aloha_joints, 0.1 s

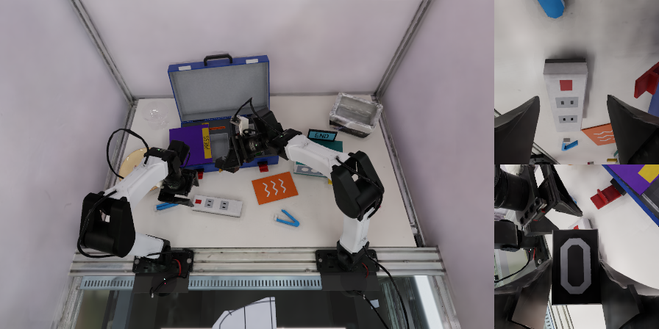R joints 38 107 79 -11 -45 20, 289 80 169, 1 90 -44, 65 -34 -68, 46. L joints -15 82 53 -61 -3 -96, 217 220 72, 3 3 -100, 99 -16 2, 72. Camera -179 -3 962, 50 3 -86, 0 -100 -3
[-0.268, 1.428, 0.926, -1.063, -0.046, -1.667, 0.85, 0.660, 1.872, 1.382, -0.189, -0.777, 0.356, 0.54]

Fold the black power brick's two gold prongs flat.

[-0.333, 1.343, 0.951, -1.076, -0.076, -1.679, 0.86, 0.619, 1.929, 1.495, -0.318, -0.880, 0.533, 0.00]
